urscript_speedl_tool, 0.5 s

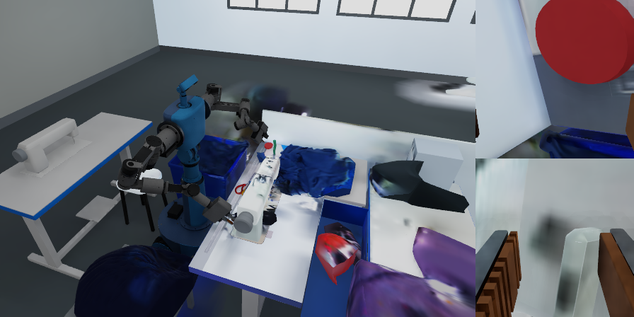R -26 1192 1161, 75 65 -9, 65 -76 -6, 24. L 195 1135 1914, 43 74 51, -47 67 -57, 46. Camera 1241, 0 56 83, 100 0 0

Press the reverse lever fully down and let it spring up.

speedl(in_tool([-0.007, -0.010, 0.007, 0.00, 0.00, 0.00]), a=5) # right
rq_move(171) # right
speedl(in_tool([0.000, 0.000, 0.000, 0.00, 0.00, 0.00]), a=5) # left
rq_move(78) # left
